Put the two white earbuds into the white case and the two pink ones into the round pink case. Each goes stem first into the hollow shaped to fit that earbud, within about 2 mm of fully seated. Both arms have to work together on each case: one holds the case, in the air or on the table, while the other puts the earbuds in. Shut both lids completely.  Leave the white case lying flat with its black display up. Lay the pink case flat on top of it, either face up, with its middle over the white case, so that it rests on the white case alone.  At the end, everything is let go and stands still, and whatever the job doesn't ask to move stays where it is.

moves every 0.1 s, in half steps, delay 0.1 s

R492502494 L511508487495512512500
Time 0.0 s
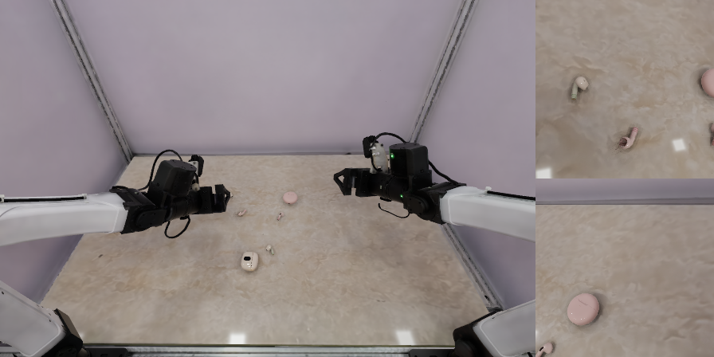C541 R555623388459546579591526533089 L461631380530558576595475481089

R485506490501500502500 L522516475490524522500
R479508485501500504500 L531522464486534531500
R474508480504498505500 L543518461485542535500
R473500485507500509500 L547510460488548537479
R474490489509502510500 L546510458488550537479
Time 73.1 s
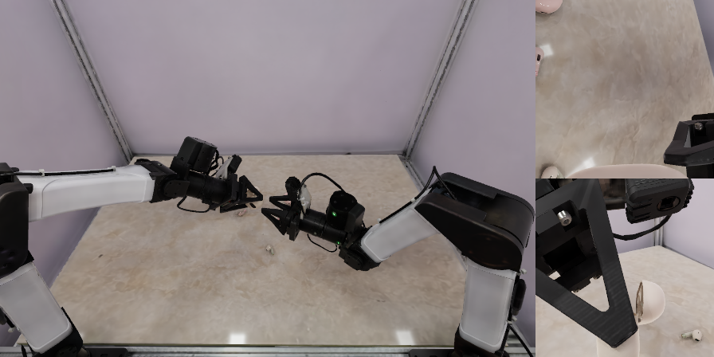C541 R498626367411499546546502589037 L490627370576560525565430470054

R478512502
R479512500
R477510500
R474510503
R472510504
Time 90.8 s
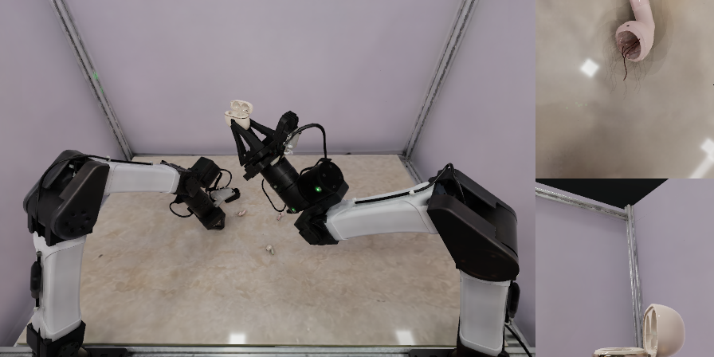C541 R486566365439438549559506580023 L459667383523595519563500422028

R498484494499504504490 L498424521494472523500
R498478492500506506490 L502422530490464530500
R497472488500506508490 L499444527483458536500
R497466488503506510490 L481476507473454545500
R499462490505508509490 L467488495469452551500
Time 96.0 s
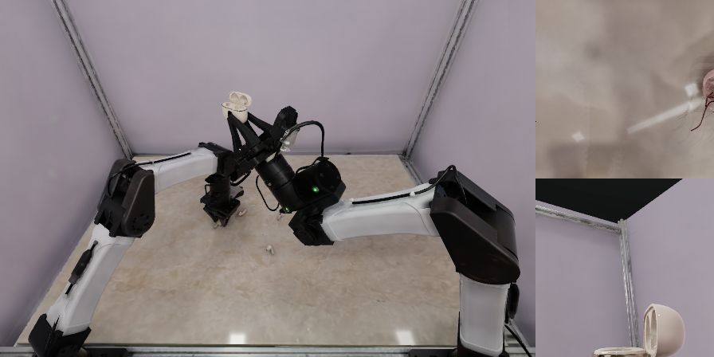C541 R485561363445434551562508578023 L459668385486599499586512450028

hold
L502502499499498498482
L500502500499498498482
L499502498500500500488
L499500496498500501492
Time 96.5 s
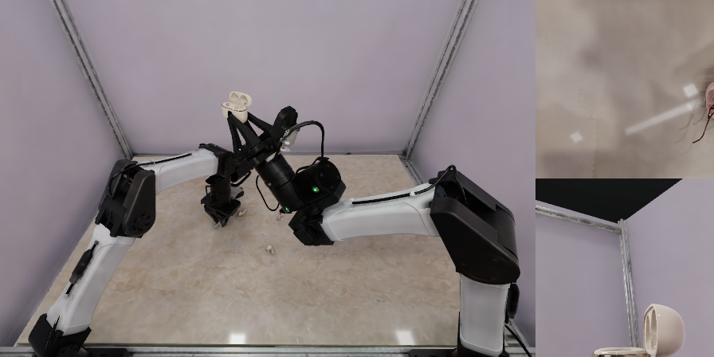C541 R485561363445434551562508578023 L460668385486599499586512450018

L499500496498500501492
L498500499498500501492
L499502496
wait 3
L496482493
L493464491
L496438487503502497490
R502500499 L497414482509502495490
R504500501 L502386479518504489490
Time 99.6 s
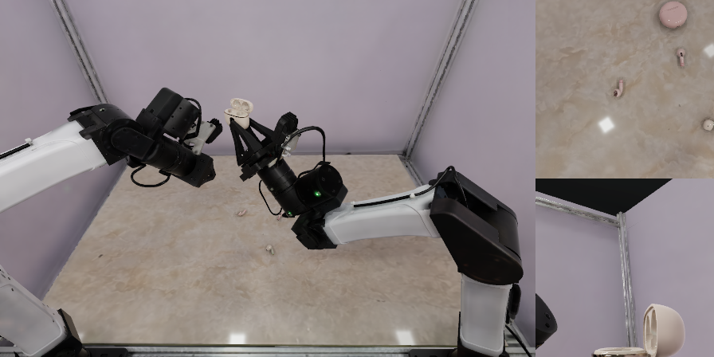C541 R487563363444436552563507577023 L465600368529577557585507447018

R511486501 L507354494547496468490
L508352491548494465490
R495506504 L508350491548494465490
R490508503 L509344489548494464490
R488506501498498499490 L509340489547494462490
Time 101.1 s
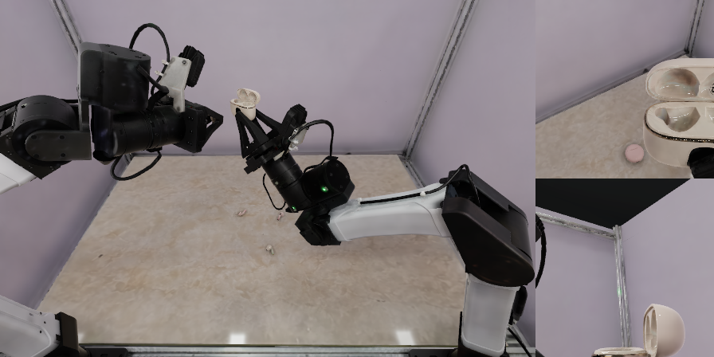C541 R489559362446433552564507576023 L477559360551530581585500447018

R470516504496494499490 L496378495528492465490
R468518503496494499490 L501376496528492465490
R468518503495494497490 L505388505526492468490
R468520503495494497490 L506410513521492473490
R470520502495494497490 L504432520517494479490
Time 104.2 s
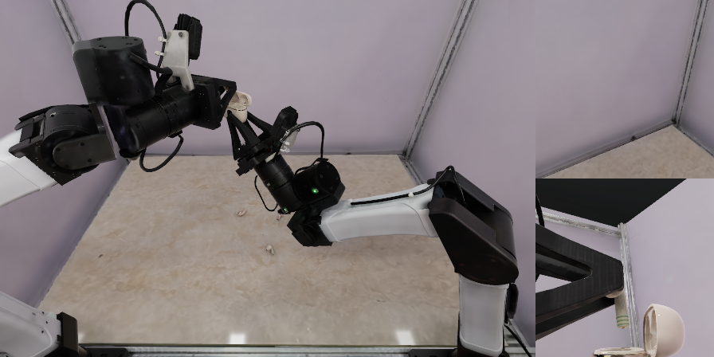C541 R485560362446433551562509578023 L483547364553506585585491448018

R497506503
R497506503
R499504502
hold
hold
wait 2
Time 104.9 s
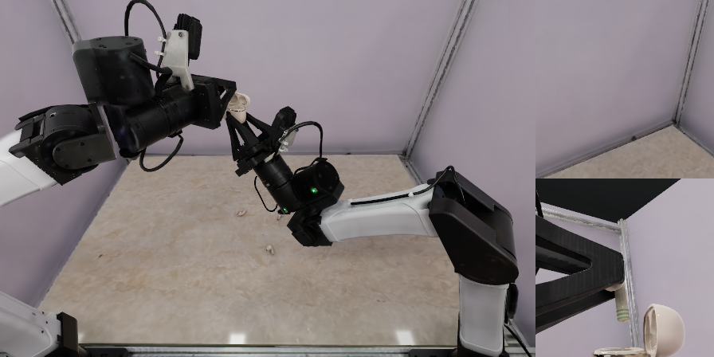C541 R485561363445434552562509578023 L483547364553506585585491448018

hold
L498504501
L496506501496500501490
L494510502
L492512502
L494514500494500502490
L493518498494502502490
L495516497494502502490
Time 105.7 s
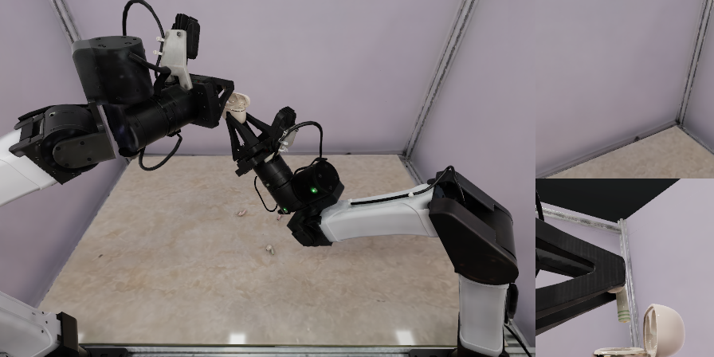C541 R485561363445435552562509578023 L482547365551506586586491449018

L497518497494502502490
L499514496494502502490
L501514496494502502490
L501514496494502502490
L501514496494502502490
L501514496494502502490
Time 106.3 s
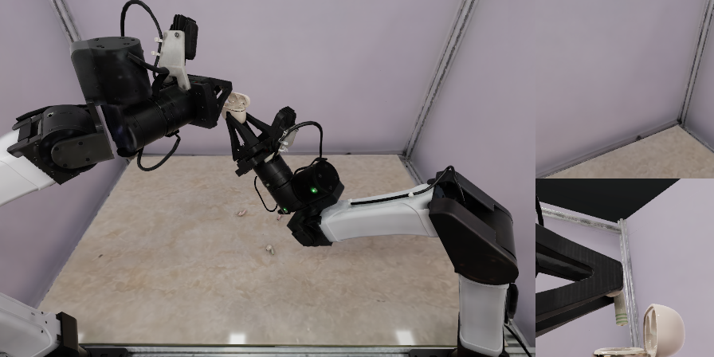C541 R485561363445435552562509578023 L481548365551507586586491450018

L501510496
L503508497
L503504497
L504502499
L504500499
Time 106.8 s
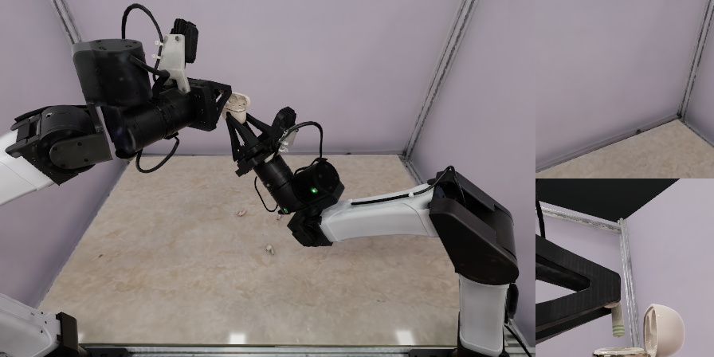C541 R485561363445435552562509578023 L481549365551509586586491450018

L504498499
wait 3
L502500499
hold
L502502499
L502504499
L502508499
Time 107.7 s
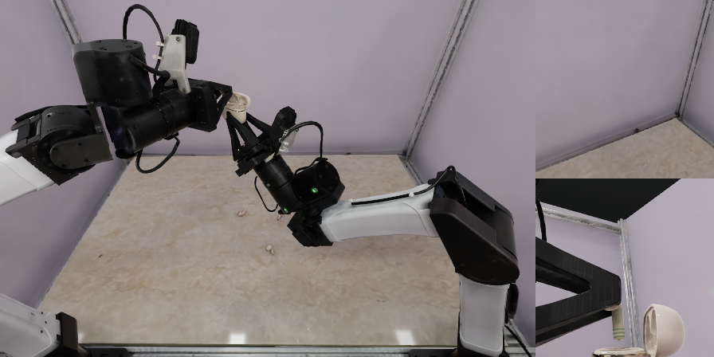C541 R485561363445435552562509578023 L481550365551509585586491449017

L502510501
L501508502
L500502500
L498492499505498495490
L498492499
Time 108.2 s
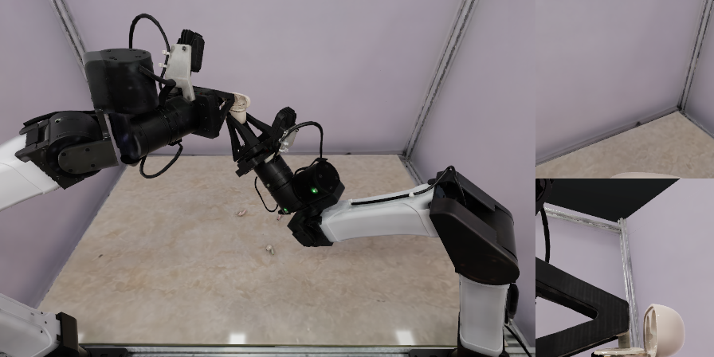C541 R485561363445435552562509578023 L482553365551511585586492449017

L498492499
L498492499
L498492501
L498490499
L498492499
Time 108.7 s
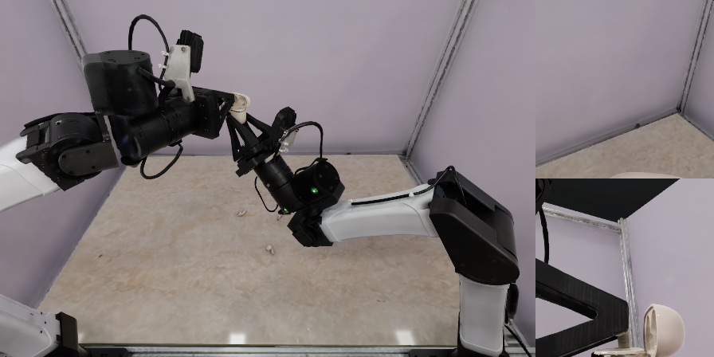C541 R485561363445435552562509578023 L482553365551510585586491449017

L498492499
L498492499
L498494501
L498496501
hold
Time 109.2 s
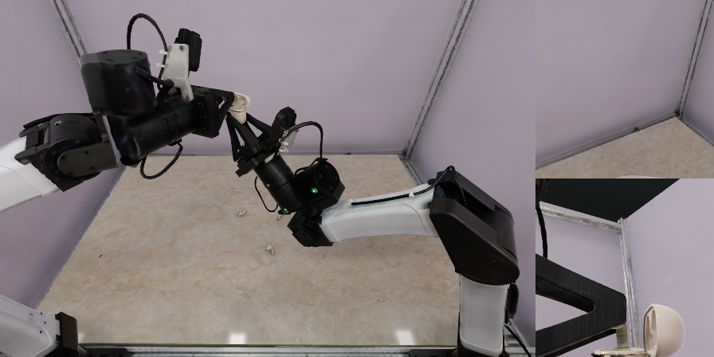C541 R485561363445435552562509578023 L482552365552509585586490449017

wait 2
L499500502
L495500505
L494502508
L493502510
L491502511
L489502513
L491506511
L494508510
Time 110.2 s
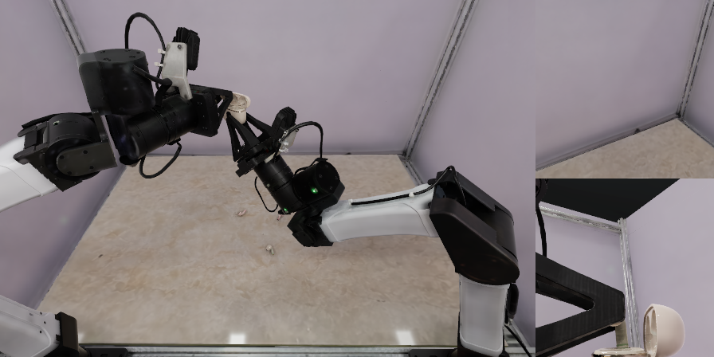C541 R485561363445435552562509578023 L481552365551508585586490449017

L494512510
L494514510
L494516510
L494516510
L496516507
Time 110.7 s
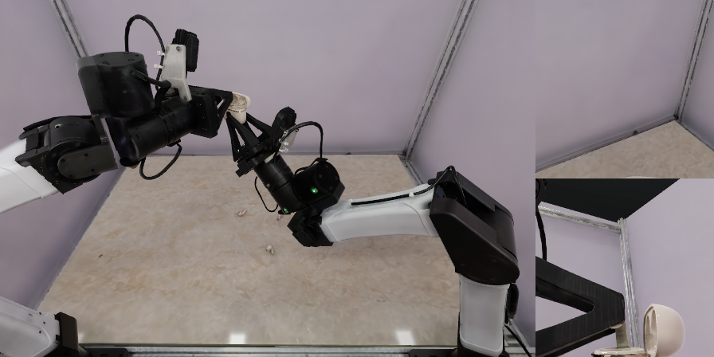C541 R485561363445435552562509578023 L481552365552507585585489449017

L498518507
L500518506497500505490
L499520504497500505490
L501516502
L502516501
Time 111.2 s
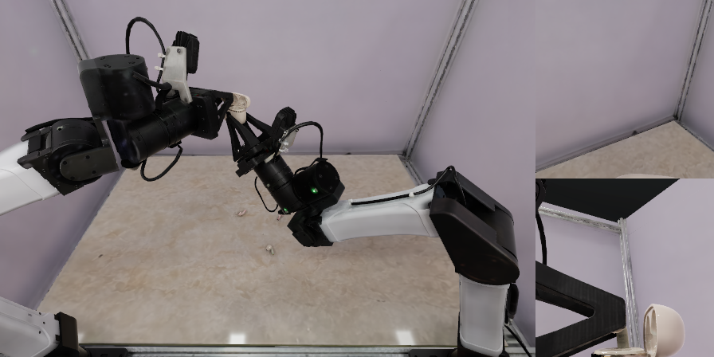C541 R485561363445435552562509578023 L481553365552507585585489449017

L502512501
L499510504
L499512504
L499512504
L499512504
L499512504
L499510504
L499508504
L499506502
L501506502
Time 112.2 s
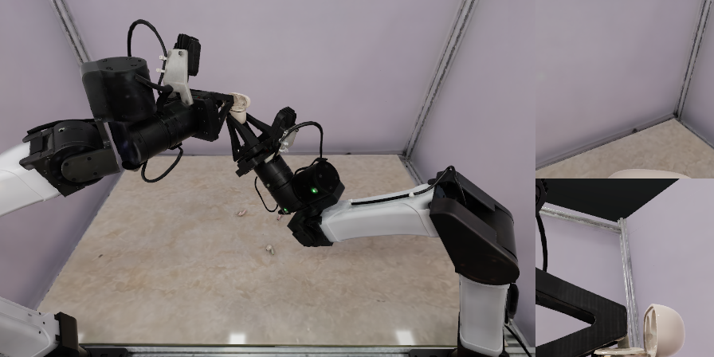C541 R485561363445435552562509578023 L481554365552508585585490448017

L501506502
L501506502
L501506502
L500506500
L502506499
L502506499
L501506502
L501504502
L501506502
L502504499
L500504500
L502504499
L500504500
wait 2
L499502502
L497502505
L497500505
L496500507
L494500508
L493498510
L491498511
L489496512
L489496512
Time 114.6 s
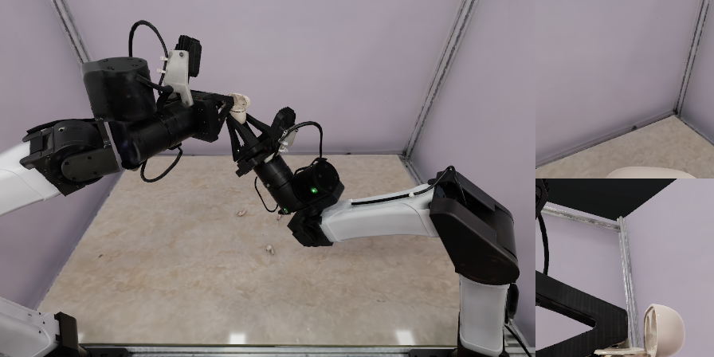C541 R485561363444435552562509578023 L481554365553509584585490448017

L488498510
L488498510
L490500509
L490500509
L490500509
L490500509
L490498509
L490500509
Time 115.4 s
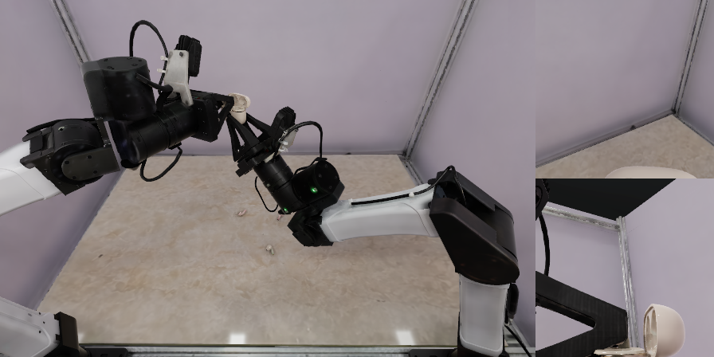C541 R485561363445435552562509578023 L481554365554509584584490447017

L490500507
L490500507
L490498507
R503496497 L491498505
R503496497 L491496505
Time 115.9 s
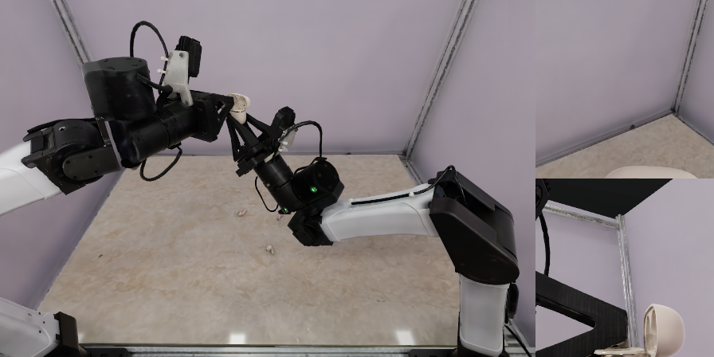C541 R485562363444436553563509577023 L481555366554509584584490447017

R503496497 L491496505
R503496497 L491496505
R503496497 L493496504
R503496497 L496496499
R503496497 L499496496
R503496497 L502496493
R503496497 L506494490
R503496497 L506494490
R504496499 L504494493
L504496493
L504498493
L504498493
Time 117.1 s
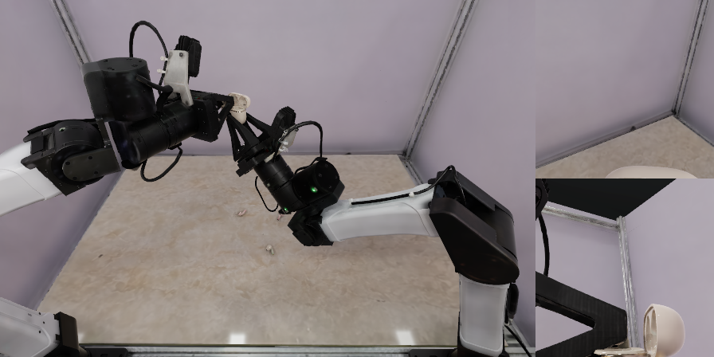C541 R485561363444435552562509578023 L481554365554508584584490447017

L503498495
L503498495
L503500495
L503500497
L503500497
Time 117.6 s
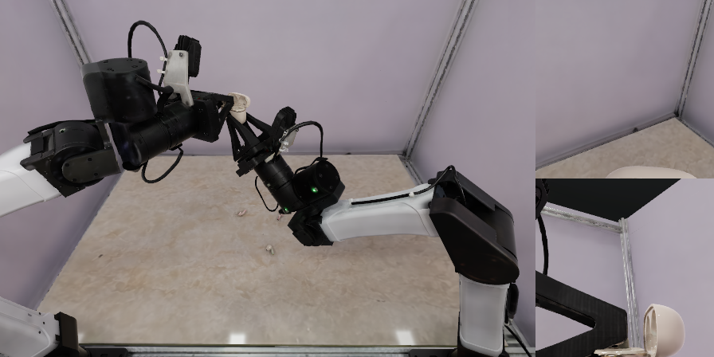C541 R485561363444435551562508578023 L481554365552508585585490449017

hold
hold
hold
R499504502 L502502501
R499504502 L502502501
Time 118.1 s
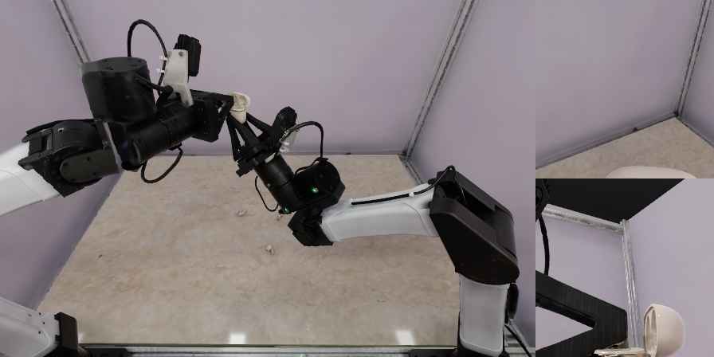C541 R485561362444434551561508578023 L481554364552508585585490449017

R499504502 L502502501
R499504504 L502502501
R499504504 L502502501
R499504504 L502502501
R499504502
R499502502
R499502502
R499502504
R499502504
R499502504
R499502502 L506502500
L508502500
L512500499
L514500498
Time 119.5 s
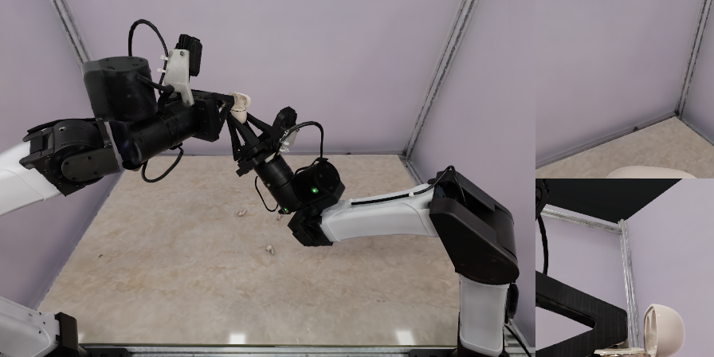C541 R485561363445434551562509578023 L482554365552509585585490449017

L512500497
R495502497 L509500495
R495502495 L509500493
R495502495 L509500493
R495502497 L509500493
R495502497 L509500493
R495502497 L507500494
R495502497 L505500496
R495502497 L503500497
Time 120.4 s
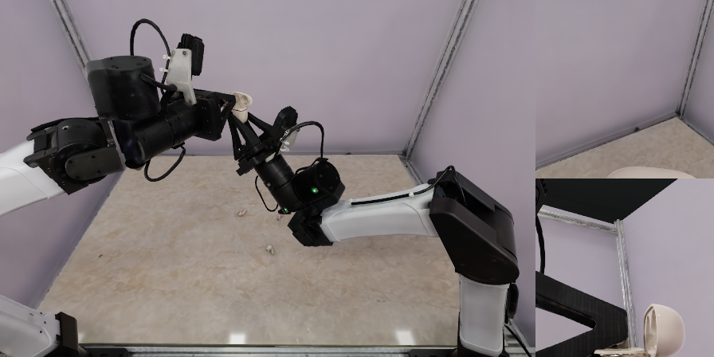C541 R486561363446434553563510577023 L482554365551509585586490449017

R498502499
R498502499 L503500497
L504500499
R495502497 L504500499
R495502497 L504500499
R498502499
hold
hold
R498502499
R497502497
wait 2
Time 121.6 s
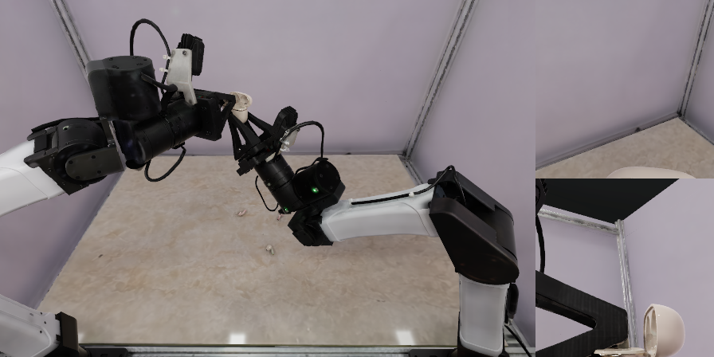C541 R486561363446434552563510577023 L482554365551509586586490450017

hold
L502500499500500500514
L502500499500500500508
L502502499500500500506
hold
hold
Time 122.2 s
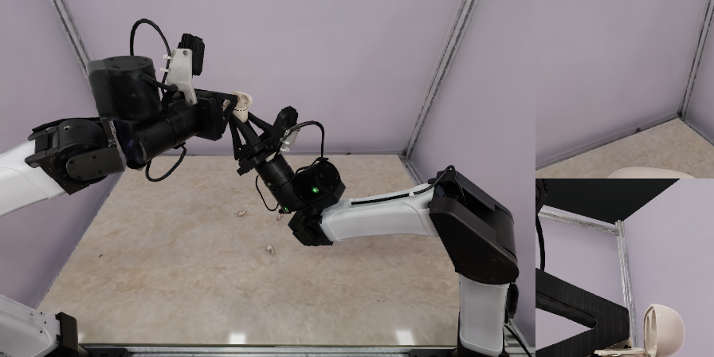C541 R486561363446434552563509577023 L482554365551508586586490450025

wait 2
L500490500
L500480500
L498468499
L493460498
R504504499501500496490 L473462485496500499500
R508508500 L453464474491500498500
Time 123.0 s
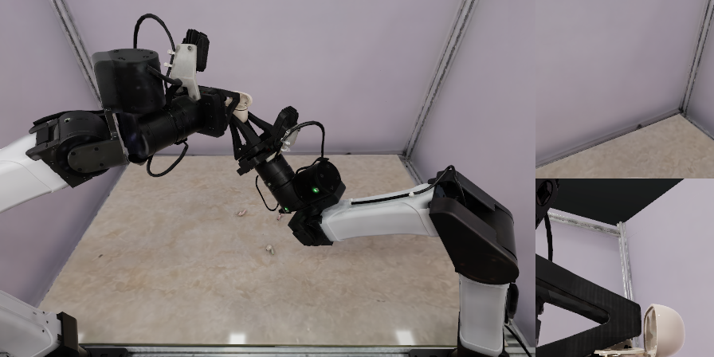C541 R486560363445434551562509578023 L483553366550511586586492450025

R518510499500500494490 L435488471483500499500
R530512498502500493490 L421510472475498499500
R537508500503500495490 L416518474472498497500
R541494497504500499490 L417536486468492499500
R541482492504498501490 L424556497463488502500
